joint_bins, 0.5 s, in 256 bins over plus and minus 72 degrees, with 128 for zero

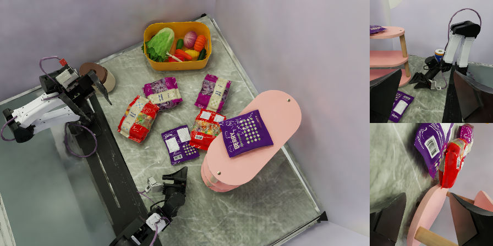R joints 18 90 11 48 -34 -108, 291 -130 49, 48 77 -42, 23 35 91, 69. L joints 7 31 35 63 71 -65, 110 147 415, 26 -92 29, -96 -27 0, 84. Camera 220 -285 1372, 13 26 -96, 90 -45 0

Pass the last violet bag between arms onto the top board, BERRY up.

128 128 128 127 128 128 210 129 128 127 131 128 126 255
